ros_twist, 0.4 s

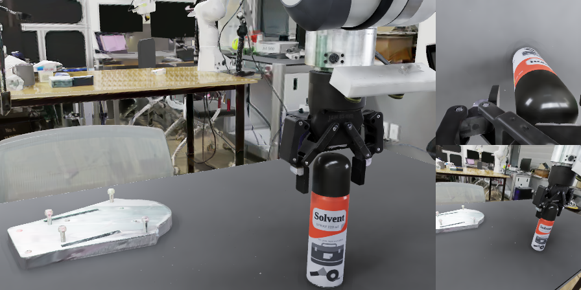R 359 -6 143, -1 0 -100, 0 100 0, 87. Camera -153 378 375, 89 -37 -26, -38 -92 0

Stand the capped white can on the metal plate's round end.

twist: {linear: {x: -0.001, y: 0.001, z: 0.000}, angular: {x: 0.00, y: 0.00, z: 0.00}}
gripper: {position: 0.087}
